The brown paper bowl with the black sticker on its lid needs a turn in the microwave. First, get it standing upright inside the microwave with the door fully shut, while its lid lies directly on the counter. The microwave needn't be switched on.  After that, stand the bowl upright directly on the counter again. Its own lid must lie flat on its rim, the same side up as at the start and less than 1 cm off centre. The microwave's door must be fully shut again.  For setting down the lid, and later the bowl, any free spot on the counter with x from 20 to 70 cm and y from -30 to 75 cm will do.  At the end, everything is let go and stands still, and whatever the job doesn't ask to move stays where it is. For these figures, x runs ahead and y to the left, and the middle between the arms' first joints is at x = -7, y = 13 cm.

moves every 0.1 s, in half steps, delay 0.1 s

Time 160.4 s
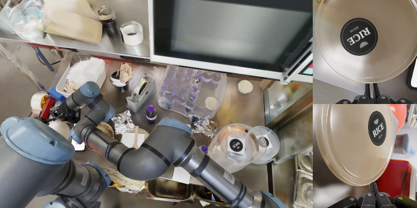C563 R366749357425564482437423487000 L375750316504600500598497521008

R525458493500502500500 L520456503502504501500
R538458493500504500500 L528456502502506501500
R552460493500508500500 L538458501502508501500
R565462493500510500500 L546460501502510501500
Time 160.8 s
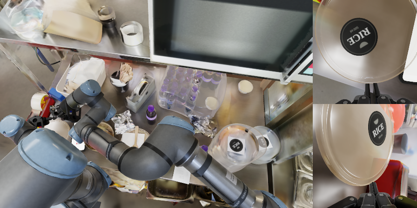C563 R369745356425564484437423488000 L378745316504600499598497520008

R573468493500512500500 L554466499502512501500
R576472490500512500500 L560470499502514501500
R581478490500512500500 L562476498502514501500
R583480490499512498500 L564480498502514499500
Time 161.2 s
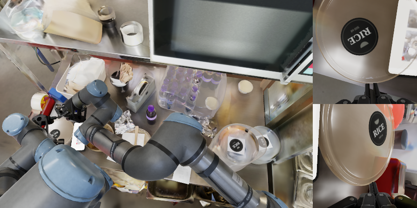C563 R378741356424564488436423491000 L384741315503600500599497515008

R583484490499512498500 L564484498502514499500
R583486490498512499500 L565486499504514499500
R583488490498512499500 L565488499504514501500
R583490490498512501500 L567490501504514501500
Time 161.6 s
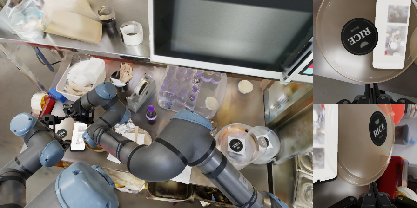C563 R388739356424565492435424494000 L392740314503600499600497509008

R583492490500512500500 L567492501504514501500
R584494489500512500500 L567492501502514499500
R584496489499512498500 L567494501502514499500
R584496489499512498500 L567494501502514499500
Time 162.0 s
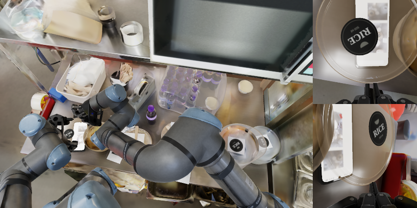C563 R399738356424565497435424498000 L400739314503600500600497503008

R583498490498512499500 L567496501502514499500
R583498490498514499500 L567498501504514501500
R583500490498514499500 L567498501504514501500
R583500490499514498500 L567500501504514501500
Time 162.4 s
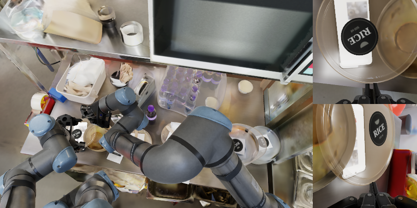C563 R409738355425566501434425502000 L408739313503600500600497497008

R583502492500514500500 L565502501504514499500
R583504492500512500500 L566504503504514499500
R579506491500512500500 L561504503504512499500
R572506491499512498500 L557506504502512499500
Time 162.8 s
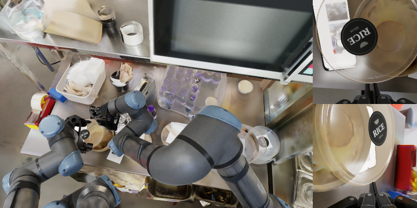C563 R419739354425566506434425506000 L416740313504600500600496491008

R562508492499510498500 L549506502502510501500
R554508492498508499500 L543506504502510501500
R541506492498506501500 L532504503502508501500
R531504493 L526504503502506499500
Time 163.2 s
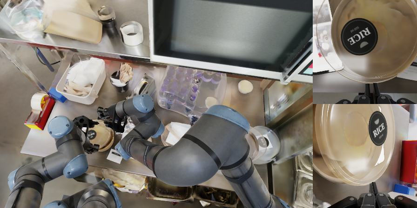C563 R427740354426567509434426509000 L422740313503600500599497487008

R519502494 L516502504
R511502495 L510500505
R505500494 L506500505
R501500496 L504498505
